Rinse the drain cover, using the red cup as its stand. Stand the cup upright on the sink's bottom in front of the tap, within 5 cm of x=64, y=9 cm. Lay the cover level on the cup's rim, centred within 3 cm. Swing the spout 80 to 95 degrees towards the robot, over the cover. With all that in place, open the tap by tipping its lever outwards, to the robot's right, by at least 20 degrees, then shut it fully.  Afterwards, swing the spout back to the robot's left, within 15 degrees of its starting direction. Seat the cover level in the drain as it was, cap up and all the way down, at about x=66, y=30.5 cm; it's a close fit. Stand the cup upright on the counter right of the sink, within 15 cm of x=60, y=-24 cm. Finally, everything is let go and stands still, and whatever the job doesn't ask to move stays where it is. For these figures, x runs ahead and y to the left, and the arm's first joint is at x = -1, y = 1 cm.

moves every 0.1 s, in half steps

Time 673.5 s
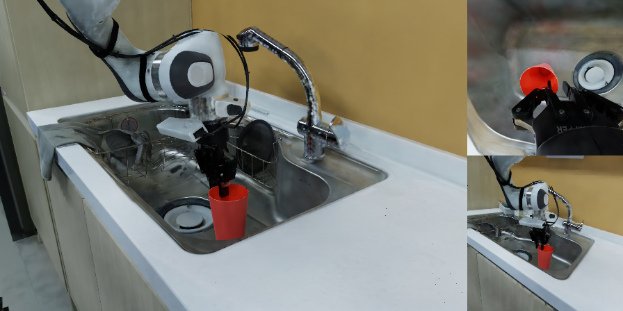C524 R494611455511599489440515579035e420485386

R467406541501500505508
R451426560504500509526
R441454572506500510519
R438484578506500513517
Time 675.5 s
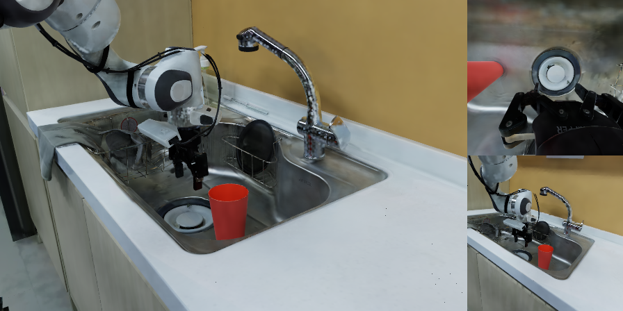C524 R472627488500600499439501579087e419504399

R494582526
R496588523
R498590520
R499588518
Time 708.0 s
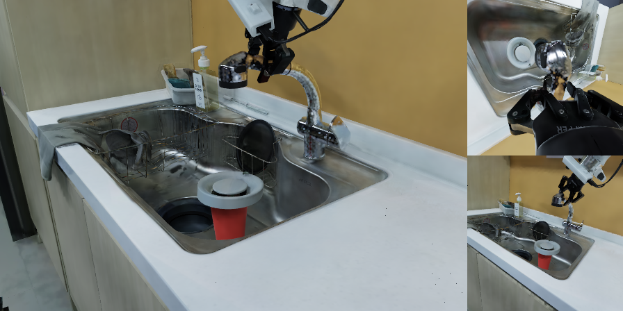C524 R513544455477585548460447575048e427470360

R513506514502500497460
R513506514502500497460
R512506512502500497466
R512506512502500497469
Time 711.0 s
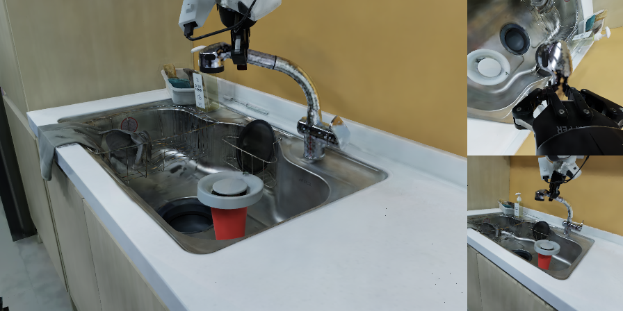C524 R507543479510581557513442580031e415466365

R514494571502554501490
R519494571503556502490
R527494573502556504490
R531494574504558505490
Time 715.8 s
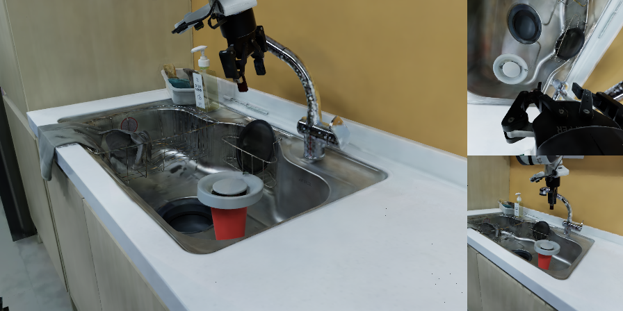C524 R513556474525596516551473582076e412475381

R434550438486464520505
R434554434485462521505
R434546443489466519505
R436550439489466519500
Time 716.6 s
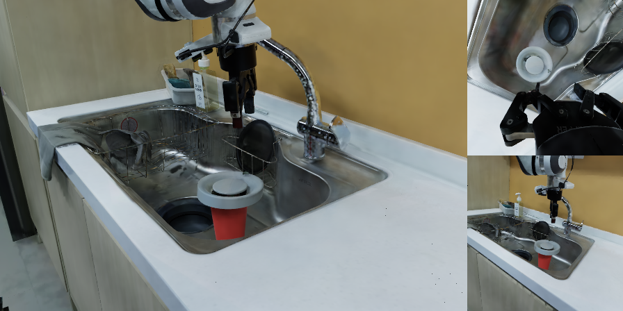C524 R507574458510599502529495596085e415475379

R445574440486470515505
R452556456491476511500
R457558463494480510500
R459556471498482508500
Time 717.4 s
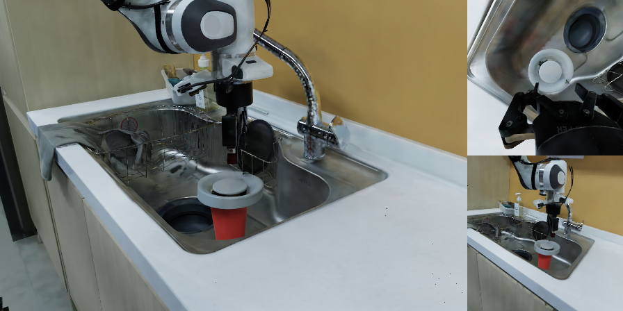C524 R504590448504600493518506598088e417477381

R472528493505490503500
R472526493505490503500
R474524494505492503500
R473524496506492501500
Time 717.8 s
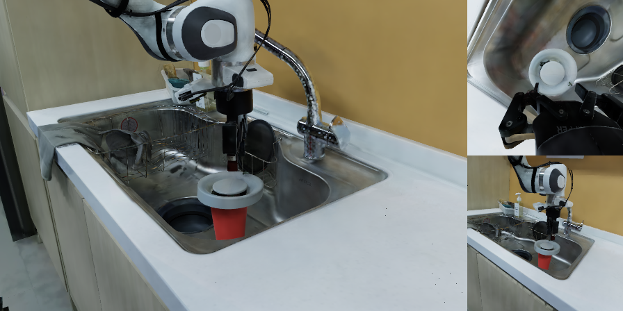C524 R504593447504600493517507598088e417478381

R471524497506492501500
R470522496506492501500
R469516498506492501500
R470510499506492501500
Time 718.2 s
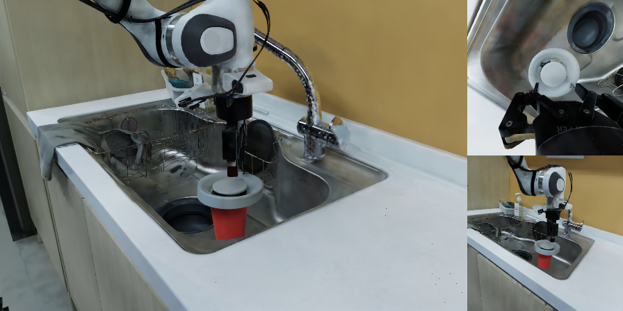C524 R503596446504600493517507598088e418479382

R470506499506492501500
R472504500505492503500
R470504499505492503500
R470504499505492503500
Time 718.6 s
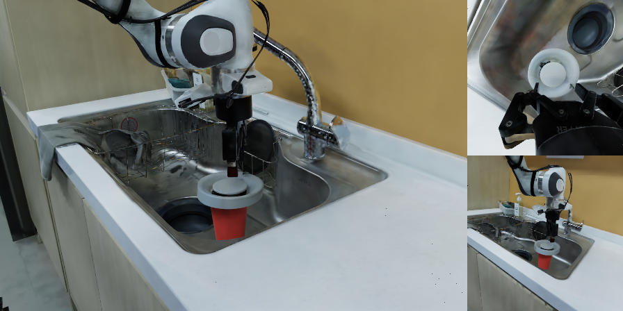C524 R503596447504600493516506599088e417479382

R471504497505494503500
R473502491505496503500
R478500487
R484498488
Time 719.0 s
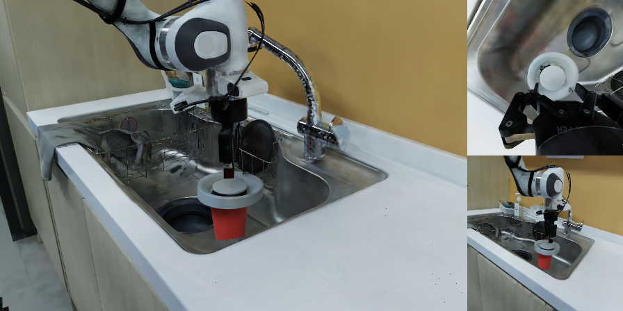C524 R501597447504600495513504599088e417477381

R491498492
R497500498
hold
R502504504
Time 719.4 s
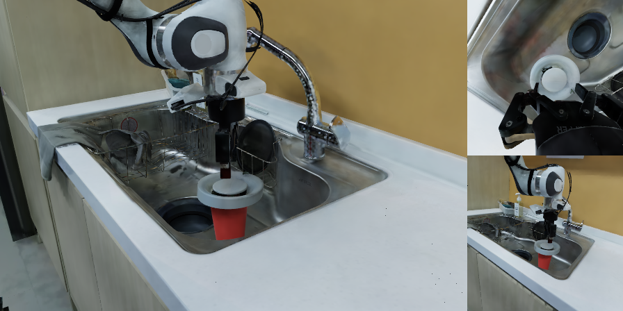C524 R499596446503600496513504599088e416476380

R502504504
R505502503
R505502503
R505502503
R505502503
R505502503
R505502503
R505502503
R505502503
R505502503
R503502502
R503504502
hold
R499518497
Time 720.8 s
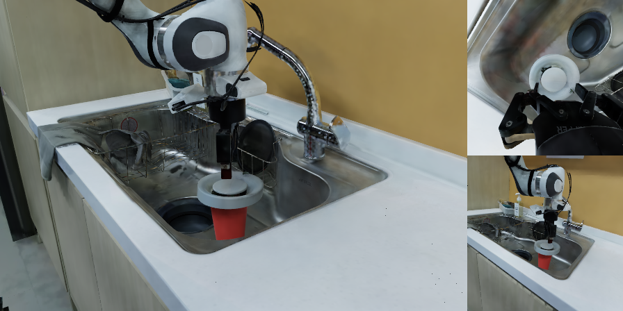C524 R500597446503600496513504599088e416477380

R497530494
R497532494
R497534494
R495532493
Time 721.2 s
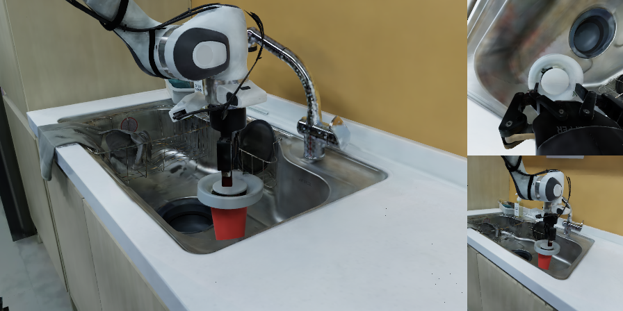C524 R500601446504600495514504599088e417478382

R494526494
R494520494
R494516494
R494516494
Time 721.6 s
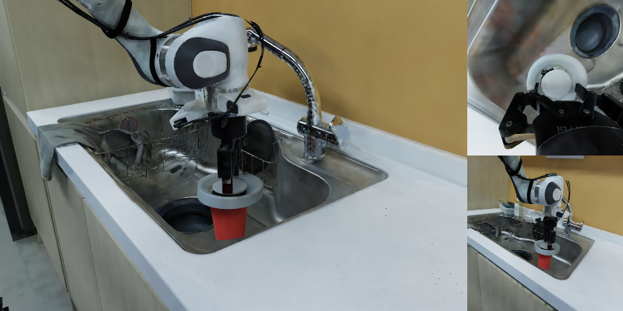C524 R501605446504600495514504599088e418480383

R494516494
R493518496
R491514495
R491508495
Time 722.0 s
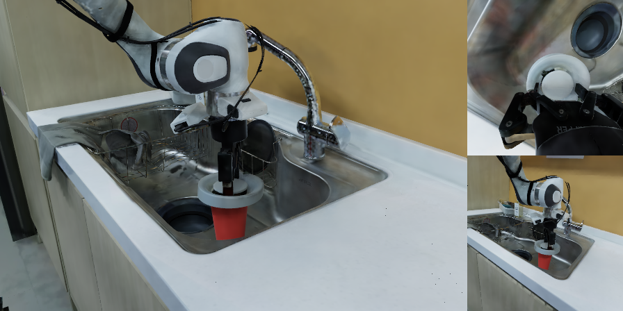C524 R501606446504600495514504599088e419481383

R491508495
R491508495
R491508495
R491508495
R491508492
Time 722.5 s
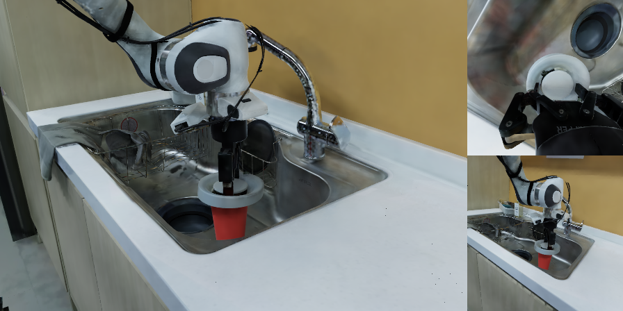C524 R501606446504600496513504599088e419481383

R491508492
R491508492
R495504497499500502460
R498502499499500502460
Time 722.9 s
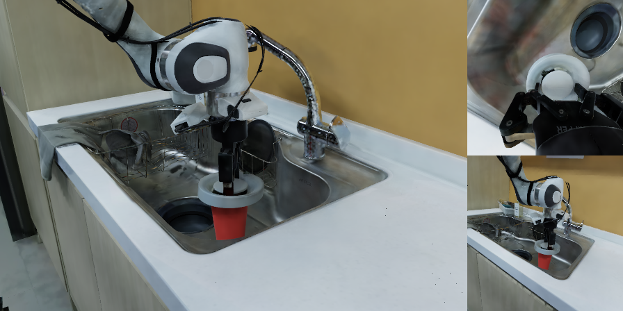C524 R501606446504600496513503599081e419481383

R500502500499500502460
R501502498499500502460
R501502498499500502460
R501502498499500502460
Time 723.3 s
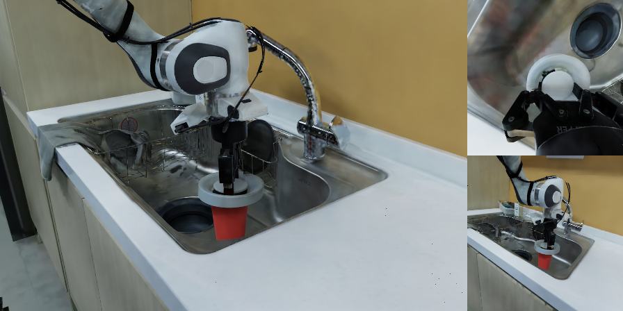C524 R501607446504600496513503599074e419481383

R501500498499500502460
hold
R500478500
R498454503
R484446528499490502490
R468438551500482500490
R461440556497480501490
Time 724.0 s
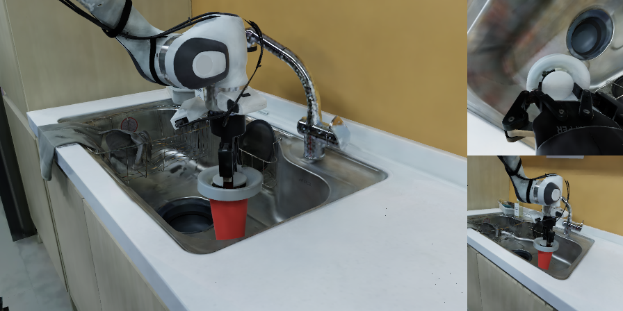C524 R499604451504600499509501600074e418480383

R451450564496478500490
R450460566497474498490
R448468569497472498490
R466474547495478497490
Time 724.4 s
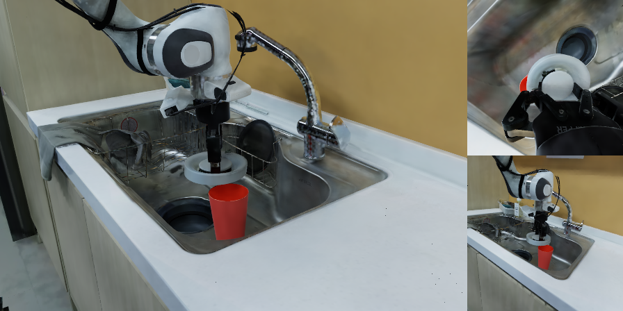C524 R491601462504600501497499600074e415480385

R469478549495478497490
R469480556493476496490
R465482568495474497490
R473484554493480496490
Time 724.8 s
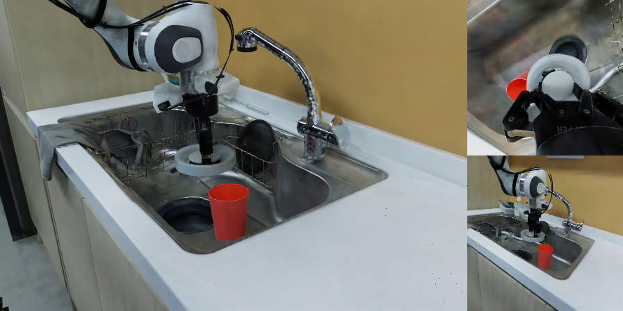C524 R485600471504600503486498599074e414481387

R474496557494476494490
R474504561494472494490
R469512570495468493490
R471530569496466491490
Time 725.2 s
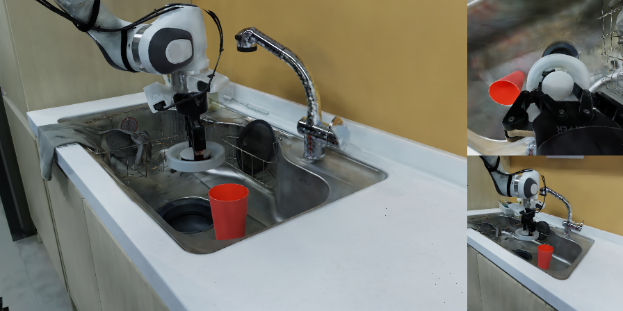C524 R478602480504600504472497596074e413485390

R476548565497464489490
R485560561499464490490
R494572550500466488490
R504578541500468488490
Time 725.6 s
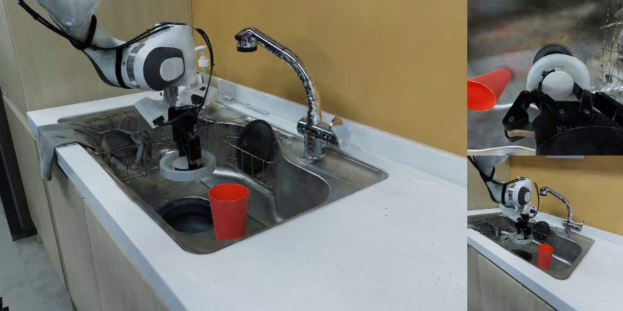C524 R473613488506600506456497590074e413492395

R507580536501470487490
R509554528500476488490
R510554527499480490490
R510558527501480491490
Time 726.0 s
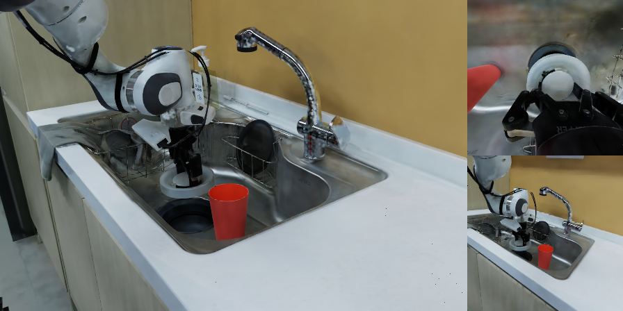C524 R472625490508599507446498584074e414500399

R510568527501480491490
R512580523501484491490
R514586520500488493490
R515562518500492493490
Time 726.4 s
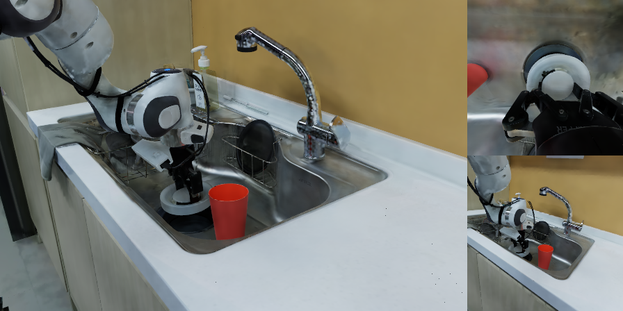C524 R471638491509599508441499581074e416508402

R517548519500494493490
R517536519501496494490
R515530518500496496490
R513530517
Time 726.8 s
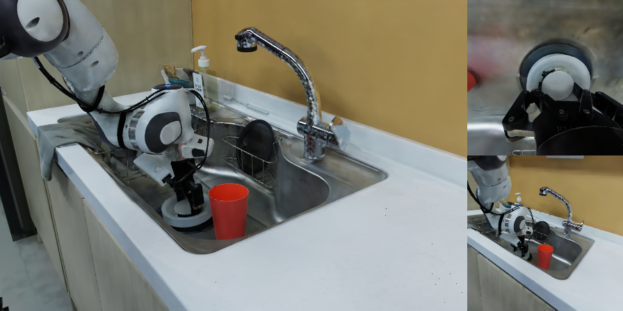C524 R472646491509599508441499580074e417514403

R512528516
R512526516
R506518513500496496490
R500510507
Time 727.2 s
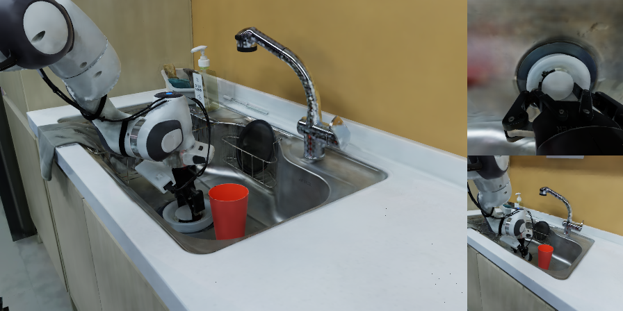C524 R472651492509599509440498580074e417518404

R496508502
R492506498
R493506496496498500490
R492508493493498500490
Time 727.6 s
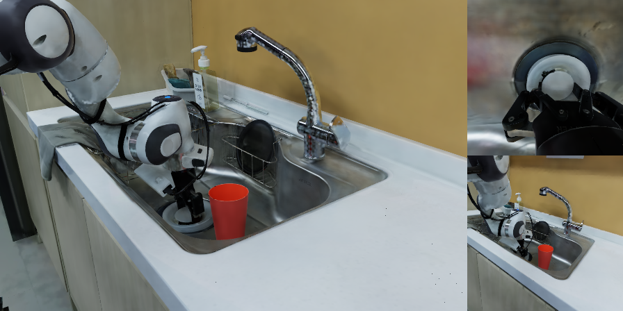C524 R472652492510599510440498580074e417519404

R494510494491498504490
R494514494490498506490
R494516494489498507490
R496518495486498508490
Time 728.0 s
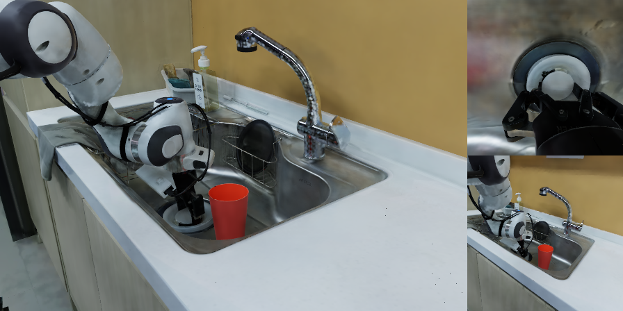C524 R472654492508599509441498580074e418521404

R496518495486498508490
R496518495485496510490
R496518495487496511490
R499518495488496509490
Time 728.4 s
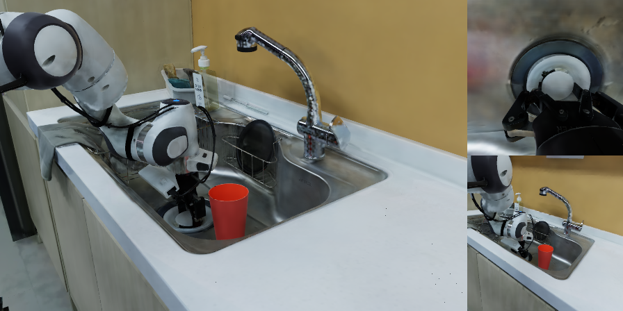C524 R472656492504600506440498580074e419525404

R499516495488498509490
R499516495486498508490
R498516496489498507490
R498516496491498504490
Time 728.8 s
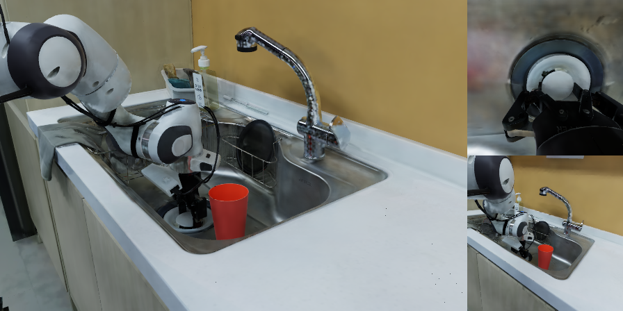C524 R472657492501600503440498580074e421528404

R499514495494498503490
R499514495495498501490
R499514495495498501490
R499514495495498501490
R499514495495498501490
R499514495495498501490
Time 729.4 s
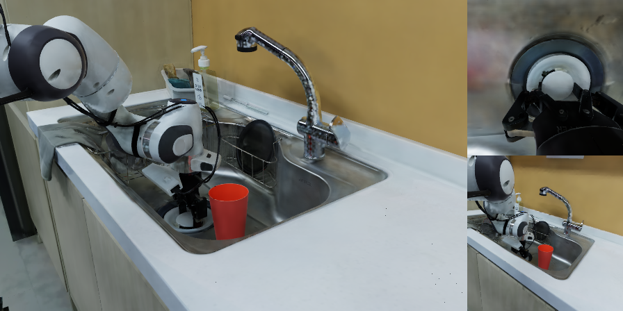C524 R472657492500600502440498580074e421529404

R499502497495498501514
R500488500495498501507
R500464500495498501514
R500440500495498501510
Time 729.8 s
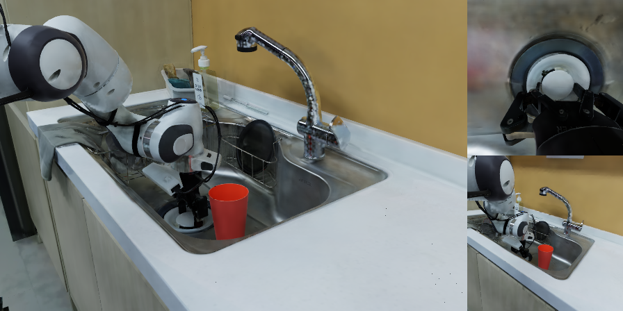C524 R472656493500600502440498580084e421528403

R502400492495498501506
R502364485495498501500
R503334467492498502500
R502320448492498502500
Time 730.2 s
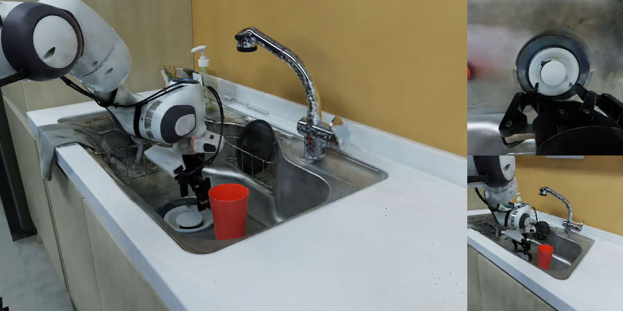C524 R474645495501600504440497580088e421521403

R497362445489498503500
R496364435489498503500
R497364429490498501500
R507354416488500500500
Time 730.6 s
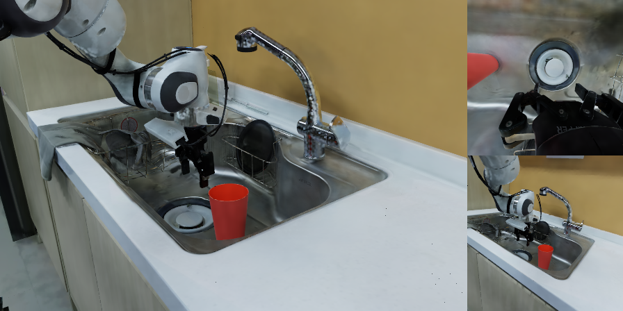C524 R477623491500600504440497580088e420504398

R515344402487500499500
R510378416487500499485
R513404410486500496485
R516428405484498495487
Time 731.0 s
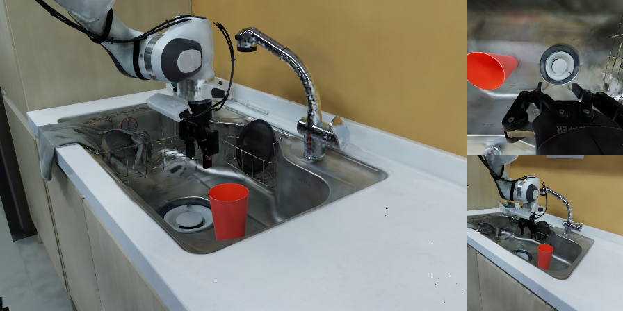C524 R481607483501600501440499580074e418492392

R523438398483498493500
R518448413485498494500
R521454413483498493482
R523460414483498493482
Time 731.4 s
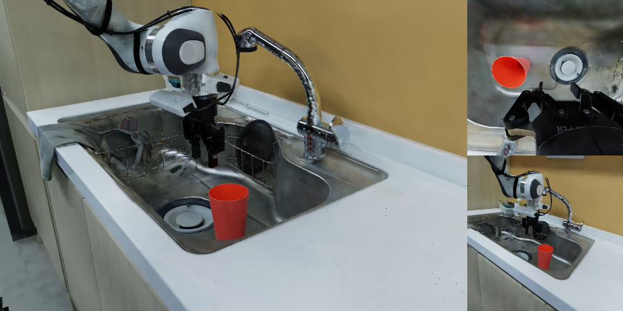C524 R485603474503600498440504580070e418487389

R523466414483500493484
R521468420485500494494
R513470434487500495500
R510470443490498494491
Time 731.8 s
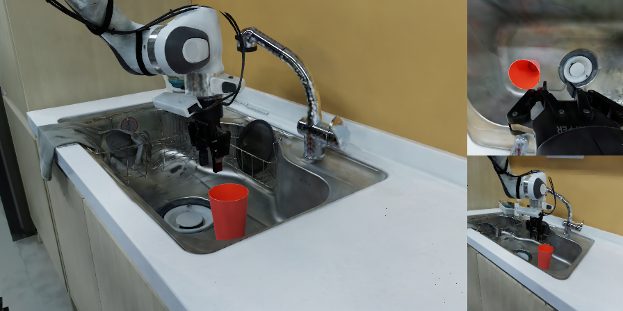C524 R489602465505600493440509580053e417484387

R509472449490498494491
R508474454490498494492
R509474457490498494500
R510476459491498495500
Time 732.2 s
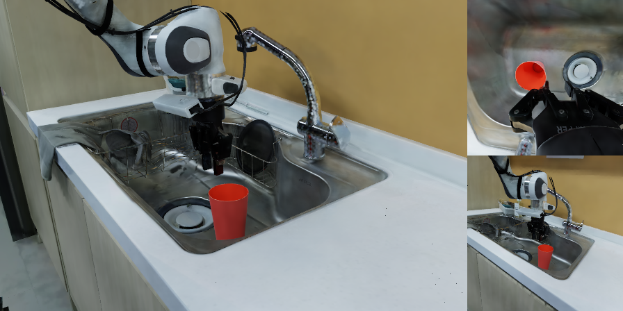C524 R490602462506599491440511579045e417483386

R510474459492500493500
R512474460492500493500
R509474466492500493500
R504474473494498494500
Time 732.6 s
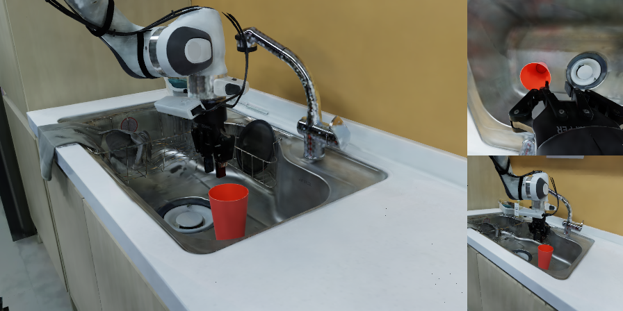C524 R491603459507599489440513579045e417482386

R501474478494498494500
R502472480496498495500
R502472480496500495500
R502472480496500495500
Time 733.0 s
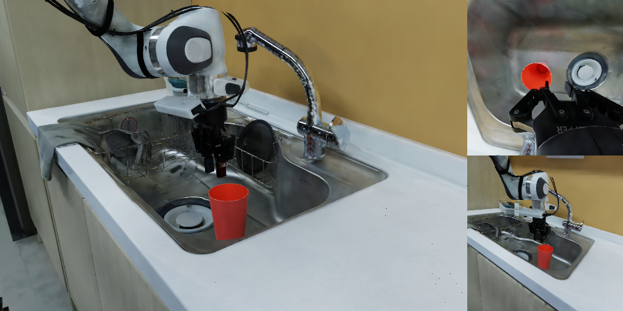C524 R492602458508599489440514579045e417482385

R500476484
R498482487
R495492493
R495498497
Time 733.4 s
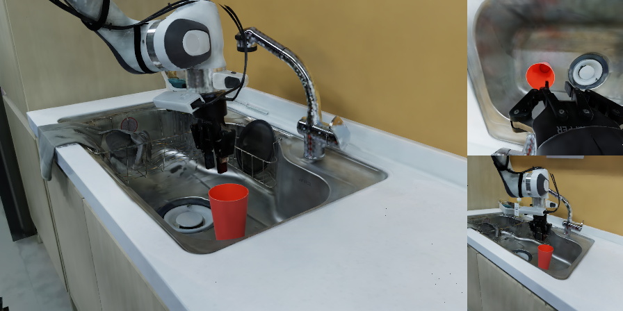C524 R492599456509599488439515578045e416479384

R497504498
R500504500
hold
R503502502
